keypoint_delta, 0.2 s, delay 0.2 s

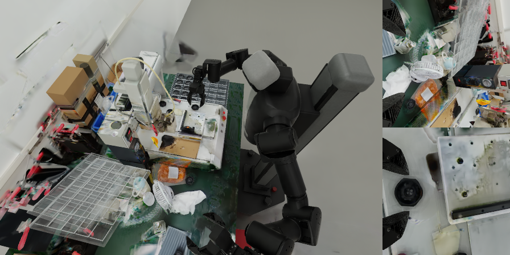R 28 1033 883, -10 96 -26, -94 -1 33, 63. L 11 835 113, -62 58 52, 65 1 76, 92. Camera 1201, 0 83 56, 100 0 0

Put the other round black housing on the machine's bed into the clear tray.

R500510498479499506523500491
